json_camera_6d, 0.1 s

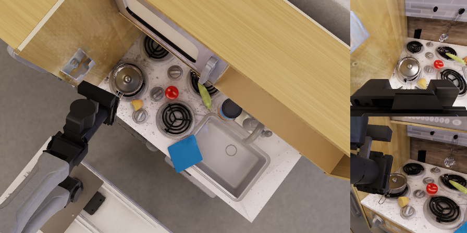R -192 -46 866, 33 -66 68, 91 42 -3, 33. Camera 951, 0 -8 -100
{"arm": {"position": [-0.192, -0.046, 0.866], "rotation": [0.263, -0.626, -0.734, 0.907, 0.420, -0.033], "gripper": 0.033}}

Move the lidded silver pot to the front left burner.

{"arm": {"position": [-0.203, -0.023, 0.859], "rotation": [0.256, -0.616, -0.745, 0.906, 0.422, -0.037], "gripper": 0.033}}
